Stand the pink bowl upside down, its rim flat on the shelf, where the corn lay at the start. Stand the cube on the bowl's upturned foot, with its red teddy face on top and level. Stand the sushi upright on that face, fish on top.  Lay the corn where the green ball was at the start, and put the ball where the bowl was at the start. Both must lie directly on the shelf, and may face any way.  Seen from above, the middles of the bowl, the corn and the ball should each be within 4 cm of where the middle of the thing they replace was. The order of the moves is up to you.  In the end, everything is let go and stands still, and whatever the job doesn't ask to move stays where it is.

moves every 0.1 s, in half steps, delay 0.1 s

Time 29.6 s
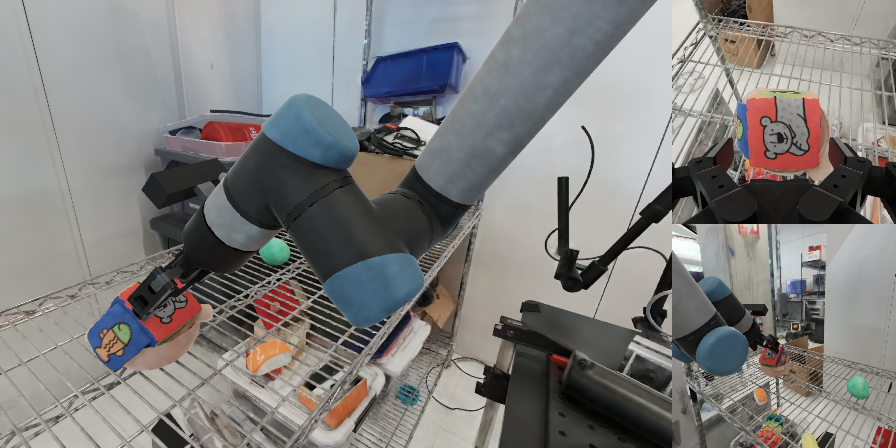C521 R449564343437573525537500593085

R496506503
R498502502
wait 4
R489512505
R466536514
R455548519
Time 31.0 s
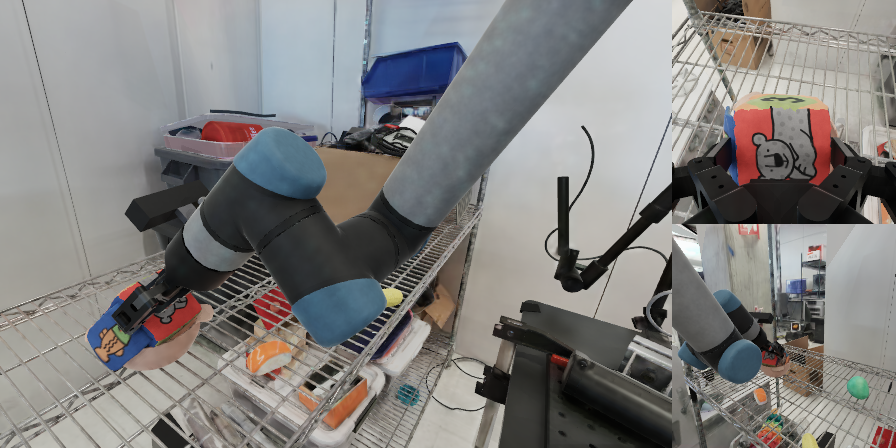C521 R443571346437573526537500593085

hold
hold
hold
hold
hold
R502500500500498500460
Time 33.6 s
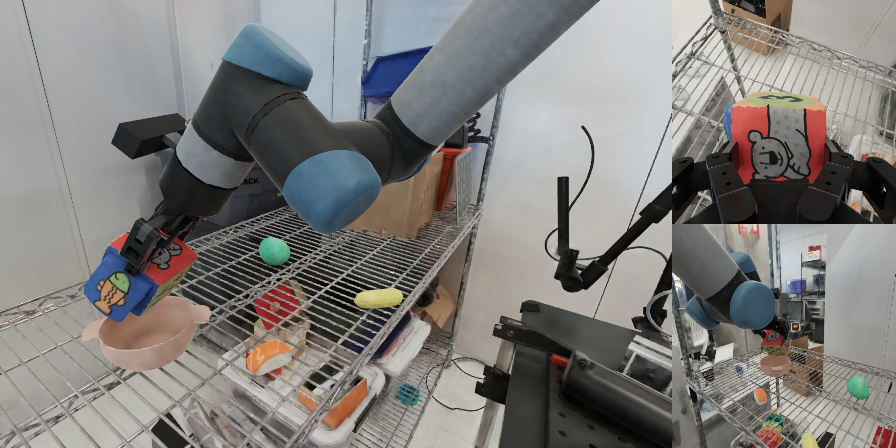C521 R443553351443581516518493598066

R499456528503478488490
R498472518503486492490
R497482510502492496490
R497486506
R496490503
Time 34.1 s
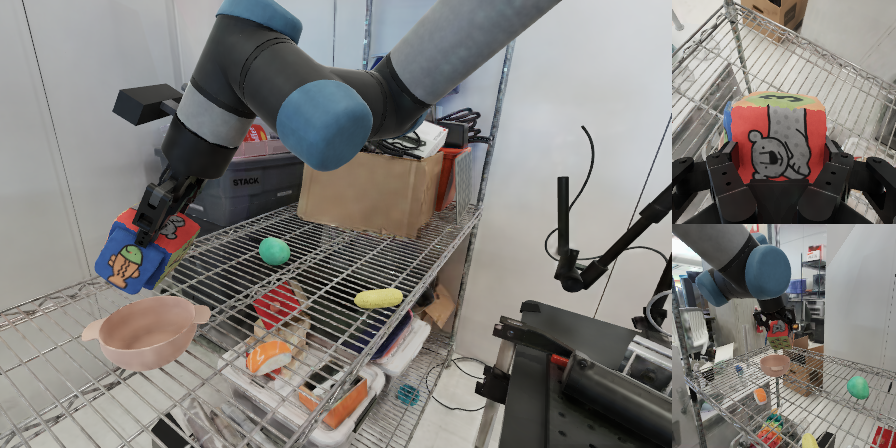C521 R443547355447584511506491599066

R496490501
R496492501
R498494502
hold
hold
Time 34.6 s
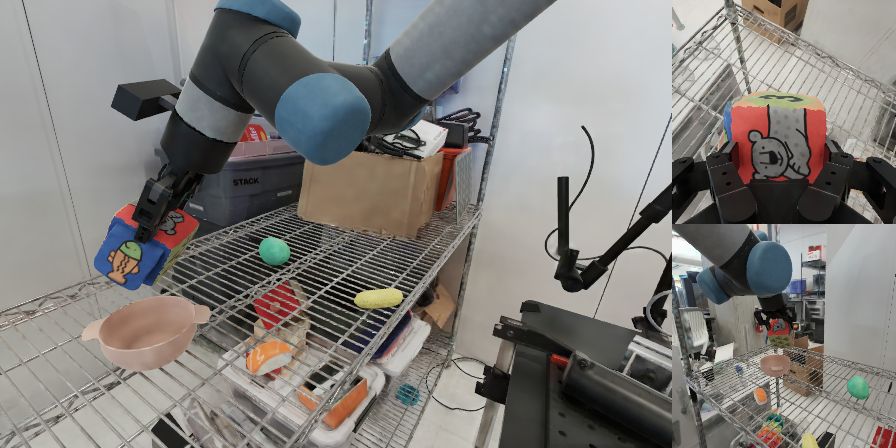C521 R443546355447584511505490599066

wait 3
R498504504500498498490
R494512519503494494490
R485524540508486487490
R480540566513476477490
R475554592516464468490
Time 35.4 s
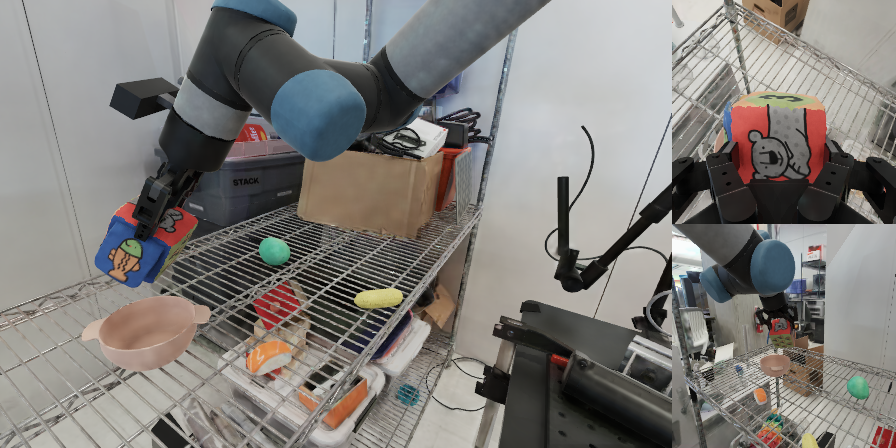C521 R442546357448585511502489599065

R474568612517454460490
R476576626518444454490
R484584633516436450490
R492586632515430445490
R504586628511426445490
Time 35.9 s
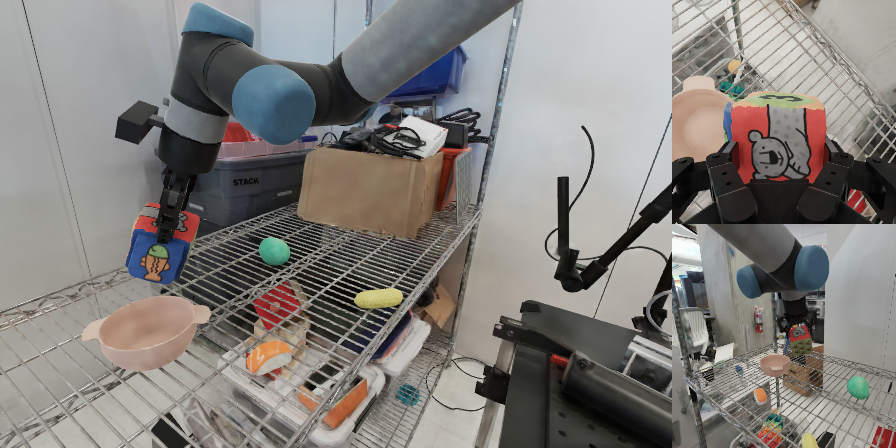C521 R438555374464593508475482595065

R514584617507424446490
R523578604502426450490
R531572591500430454490
R533562573497436461490
R533552557496448467490
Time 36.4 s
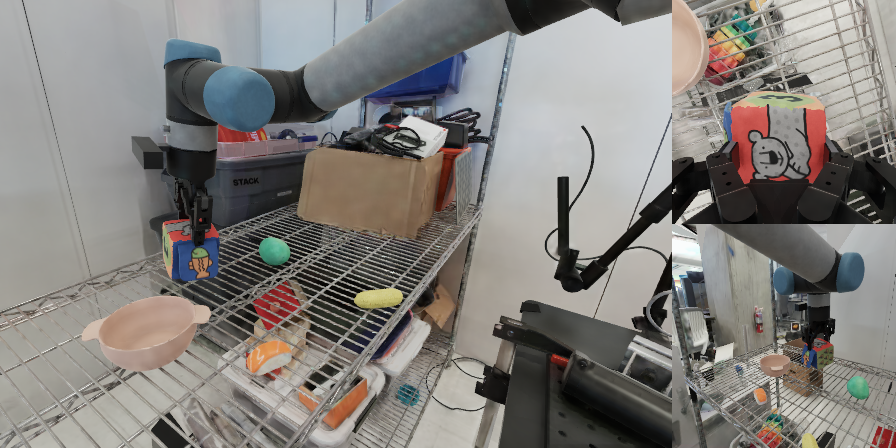C521 R439565391488599503438490577065

R527540540495460475490
R521530525496474483490
R514522514497486490490
R509516507497492494490
R506514503
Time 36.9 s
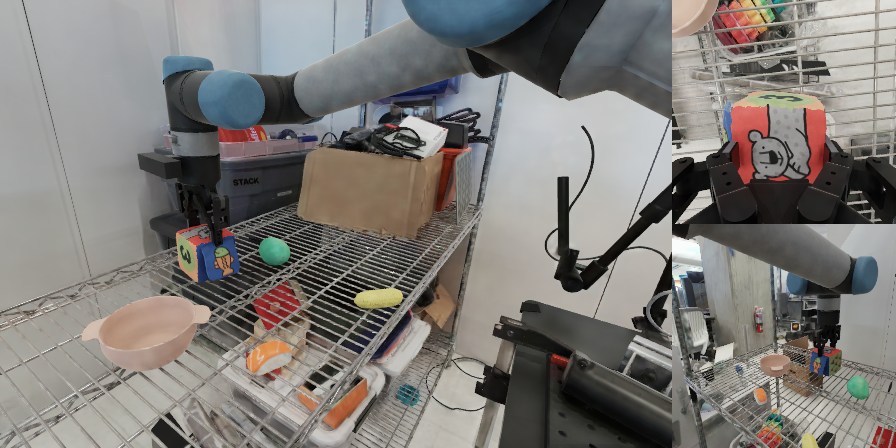C521 R442570397499600501423499564065

R504512502
R504512500
R504510500
R502508500
R502506500
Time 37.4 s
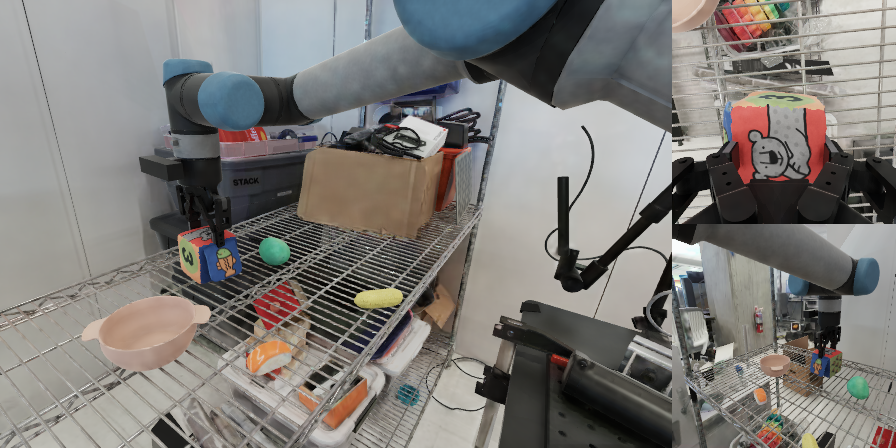C521 R443571397500600500422500563065

hold
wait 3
R500504500
R500512500
R500518500
R500524498
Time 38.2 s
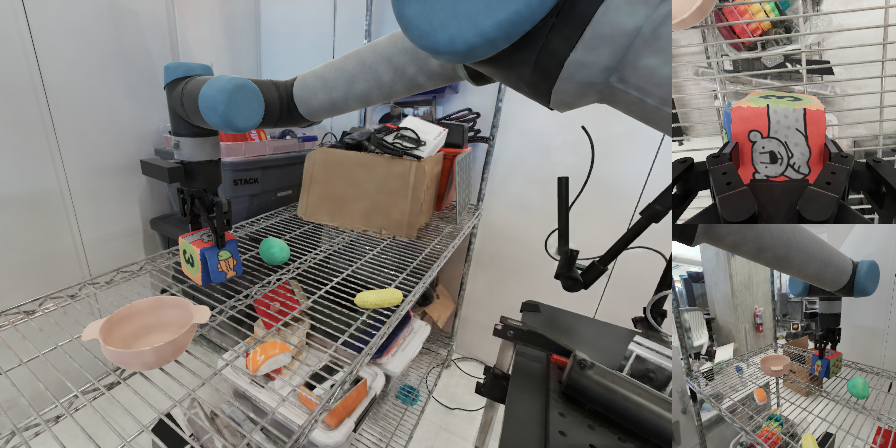C521 R443572398500600500422501563065

R500524498
R500522498
R500516498500500500520
R500510498500500500520
R500508498500500500520
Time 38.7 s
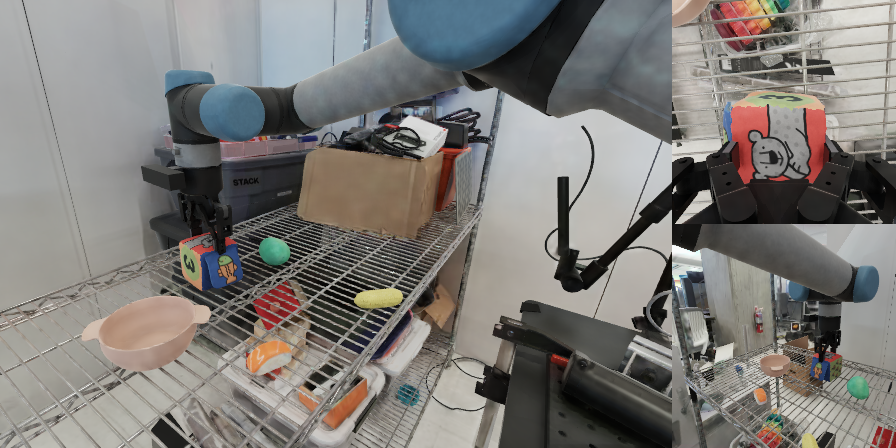C521 R443575398500600500422500563065

R500506498500500500520
R500504498500500500518
hold
hold
hold
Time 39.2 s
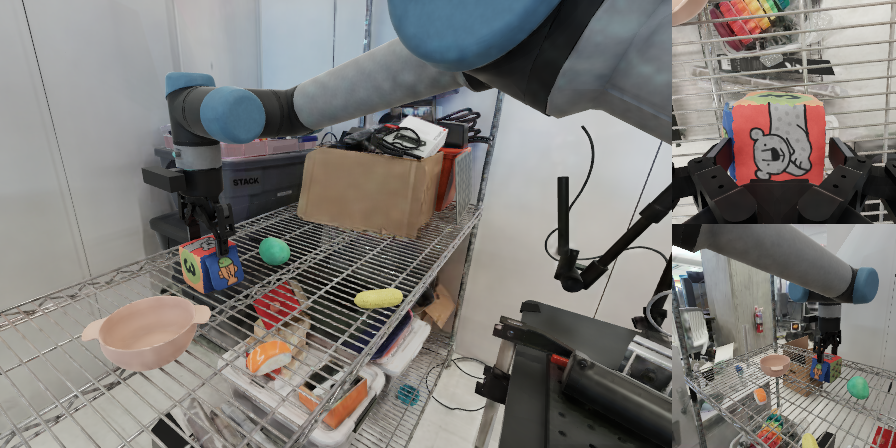C521 R443575398500600500422500563085

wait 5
R500486500
R500474500
R506452503500516500500
R509430507500532500500
R514426514502532500500
R518430518502526502500
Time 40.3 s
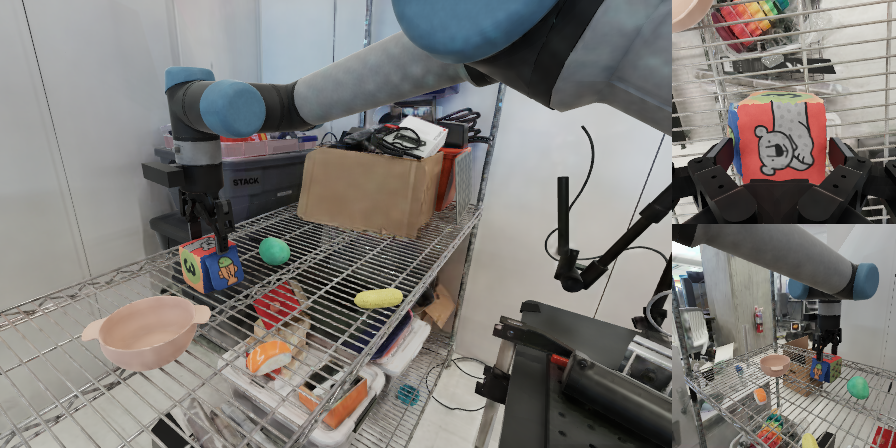C521 R444572397501600499425501567085

R518444518502516502500
R516458516502508502500
R511470511
R507480507
R505484505
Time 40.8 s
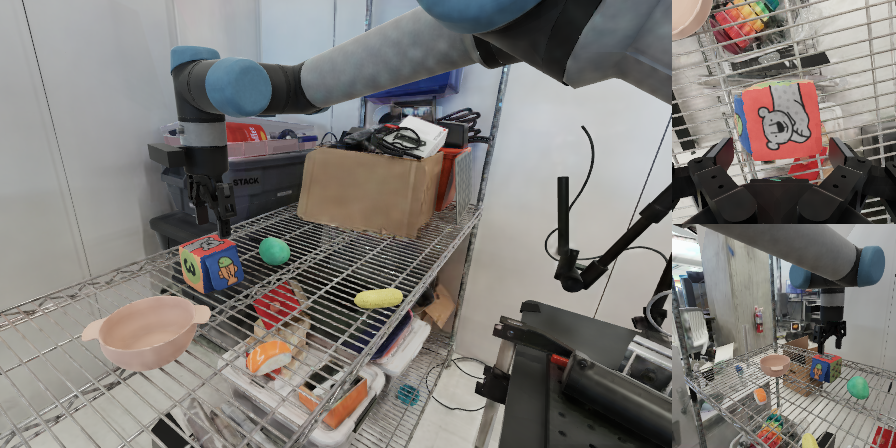C521 R446566399500600500431500573085

R503488504
R503488504
R501490504
R502492502
R500496502
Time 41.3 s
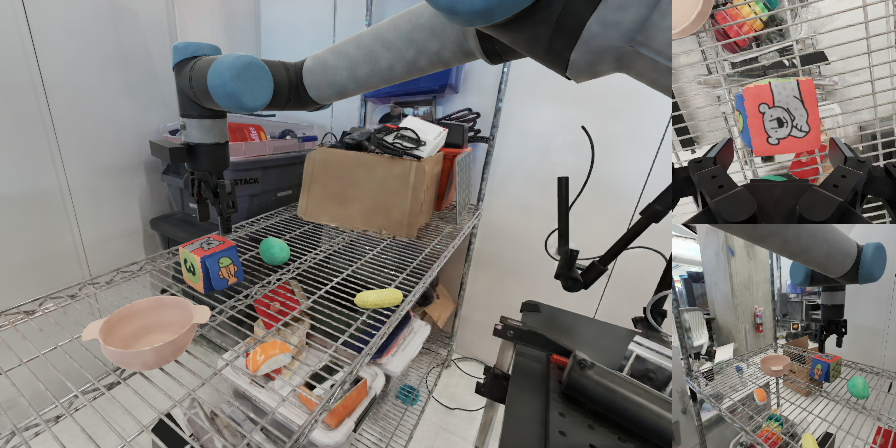C521 R446564400500600500432500573085

hold
hold
hold
R527512524
R594538572
R661564615
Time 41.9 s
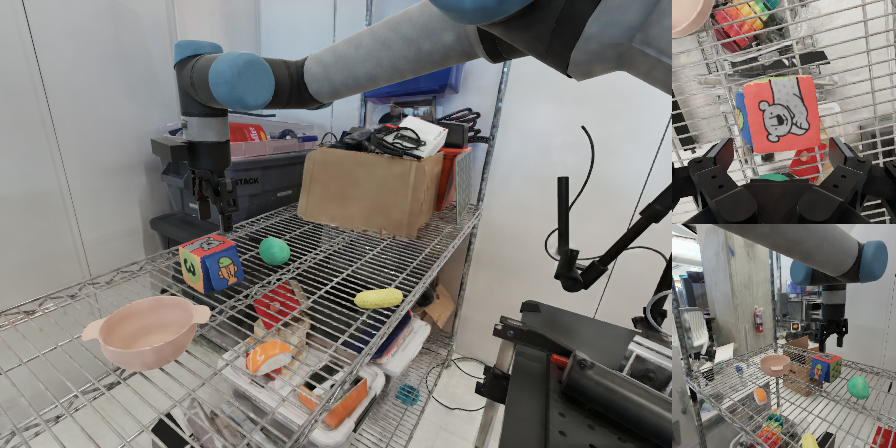C521 R447564401500600500432500573085

R681568621
R647556595
R599536561
R557520531
R526510515
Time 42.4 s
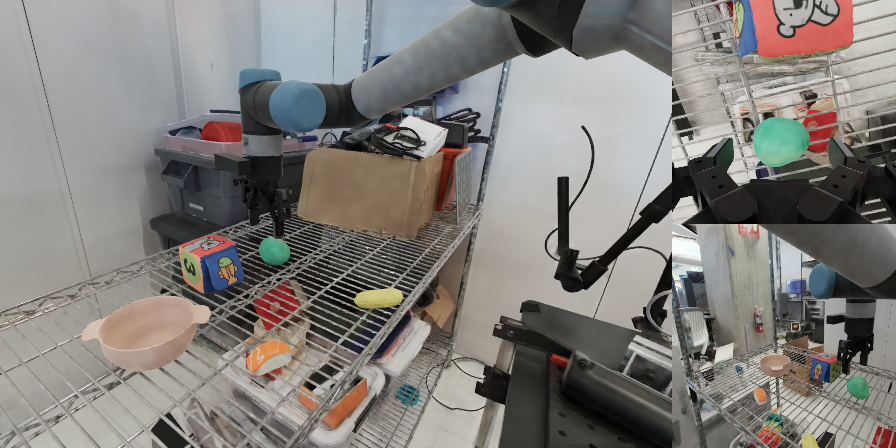C521 R468572415500600500432500573085

R513506506
R506504503
hold
hold
hold
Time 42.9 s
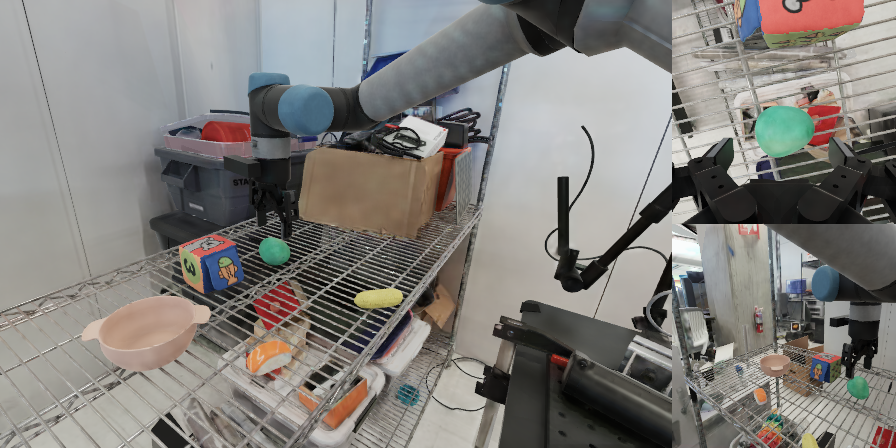C521 R471573417500600500432500573085

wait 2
R498524500
R498570500
R498594500
R500588498
R500566498
R500544496
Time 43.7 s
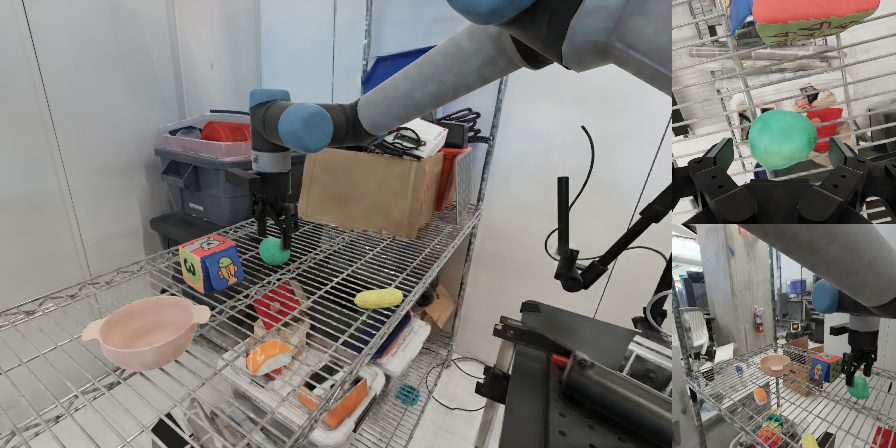C521 R471581417499600501432499573085

R500528496
R500520496
R500516496
R500512496
R500508496
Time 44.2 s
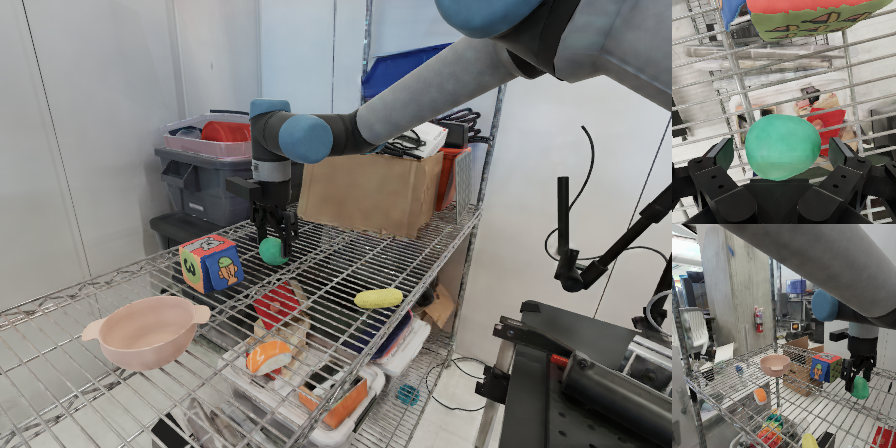C521 R471584417500600500432499573085

R500504498
hold
hold
hold
hold
R500496500500500500460
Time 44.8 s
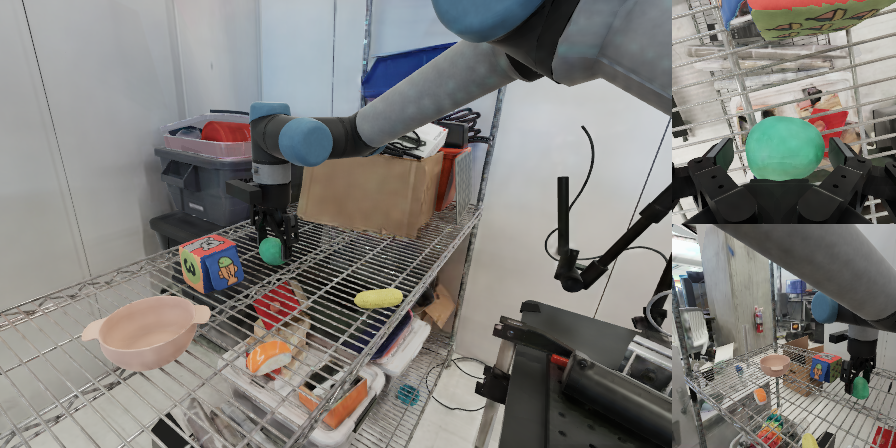C521 R471585417500600500432500573085

R500496500500500500460
R500498500500500500460
hold
R500496500500500500460
R500496500500500500460
